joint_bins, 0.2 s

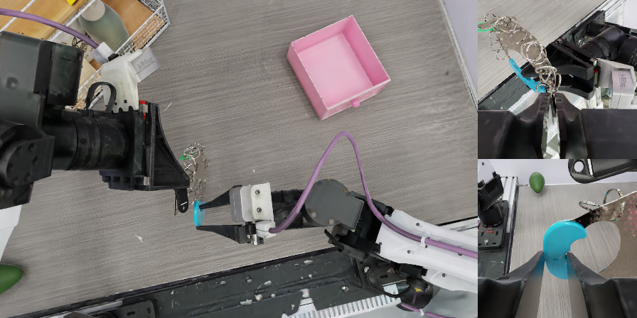R joints 55 77 29 44 -28 -3, 165 59 200, 13 99 -5, 99 -13 3, 28. L joints -27 94 105 -82 37 -17, 221 73 303, -3 -66 -75, -27 -72 64, 7. Camera 141 5 764, 18 -4 -98, -22 -98 0

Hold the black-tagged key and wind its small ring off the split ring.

129 129 128 130 130 129 0 128 130 131 125 128 128 0
